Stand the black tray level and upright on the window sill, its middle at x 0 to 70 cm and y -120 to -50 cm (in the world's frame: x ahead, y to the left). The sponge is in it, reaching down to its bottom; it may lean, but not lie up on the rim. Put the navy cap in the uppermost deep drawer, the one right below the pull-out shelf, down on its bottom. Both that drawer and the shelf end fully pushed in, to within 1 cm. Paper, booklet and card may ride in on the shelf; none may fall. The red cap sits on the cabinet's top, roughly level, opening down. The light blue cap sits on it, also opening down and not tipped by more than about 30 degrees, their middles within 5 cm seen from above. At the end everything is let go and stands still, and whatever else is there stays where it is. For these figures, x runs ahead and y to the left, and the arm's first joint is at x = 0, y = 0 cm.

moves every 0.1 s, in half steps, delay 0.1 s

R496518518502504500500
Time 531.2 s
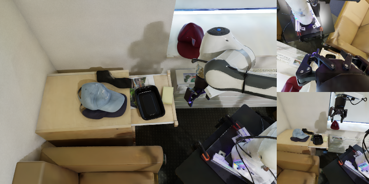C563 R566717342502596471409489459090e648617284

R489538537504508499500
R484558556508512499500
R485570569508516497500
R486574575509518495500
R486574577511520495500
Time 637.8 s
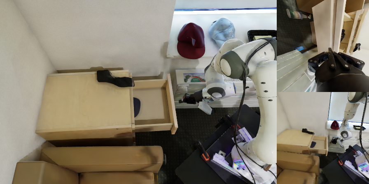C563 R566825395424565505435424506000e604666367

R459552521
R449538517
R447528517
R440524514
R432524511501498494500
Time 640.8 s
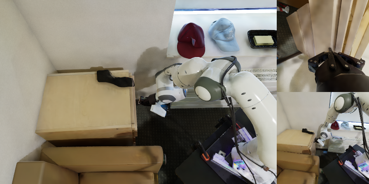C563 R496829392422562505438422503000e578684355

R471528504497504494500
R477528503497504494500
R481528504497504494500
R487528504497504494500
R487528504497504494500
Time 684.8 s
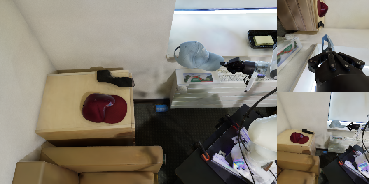C563 R612751420407519530482402507001e652633347

R428488468500484498499
R420490465502482498499
R433492473502486498499
R431494473502486498499
R427496472504488499499
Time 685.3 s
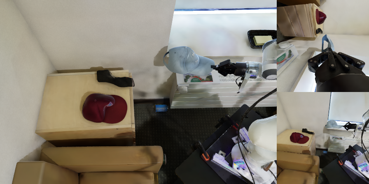C563 R598750413404518519483402506001e648631346

R419496469504486499499
R434498477504490497499
R430498479506492497499
R426498480506492497499
R418500479506494497499
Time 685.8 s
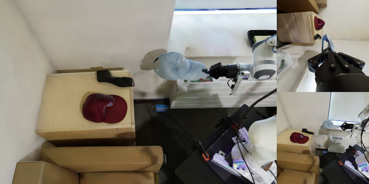C563 R585749405402516509484401505001e644631346

R431502487506496497499
R427504484506496497499
R425504484506496497499
R418504481506496497499
R431504487506498497499
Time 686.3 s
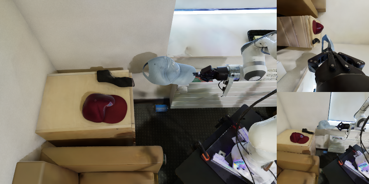C563 R571748399401514503486401504001e639630346

R427504486506498497499
R423504484506498497499
R416504481506498497499
R429506487504500497499
R427506486504500497499
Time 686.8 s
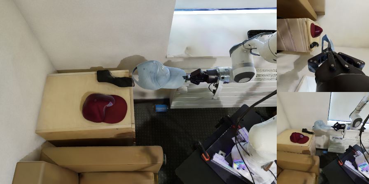C563 R557748393401513498487401503001e635630346

R423508486506502499499
R416508483506502499499
R429510487
R423514484504500499499
R419516485
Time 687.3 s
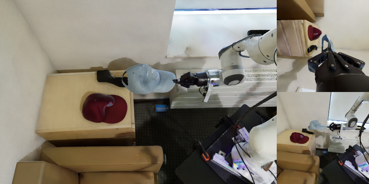C563 R543747388401512496488401502001e629630346

R411518484504502501499
R425518490
R421520489
R414520493504504501499
R404520491504502501499
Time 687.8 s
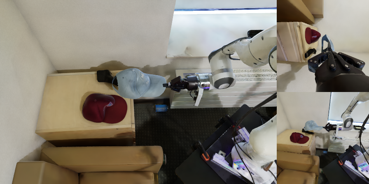C563 R530747381401510494490401503001e624631346

R418520495
R414522493504502501499
R410520492
R403522489504504503499
R416522493
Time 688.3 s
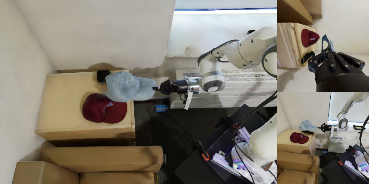C563 R517748376401508494492400503001e619633347

R413522490
R410524492504502501499
R401522489
R414522493
R411524490502502500499
